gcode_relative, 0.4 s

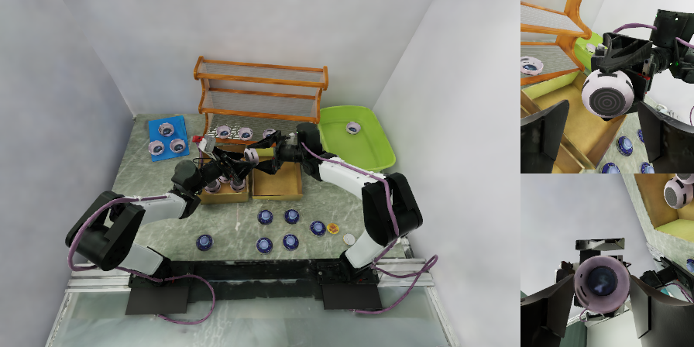R 334 5 220, 29 91 -29, -48 -12 -87, 64. L 320 33 221, 60 -78 14, -73 -48 49, 87. Camera -129 6 854, 53 -3 -85, -2 -100 2

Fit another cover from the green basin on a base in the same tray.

T1 G91 G1 X0.0 Y0.0 Z0.0 A0.0 B0.0 C0.0 S50.3
T2 G91 G1 X2.7 Y-6.2 Z-0.4 A-0.1 B0.1 C-0.2 S87.4
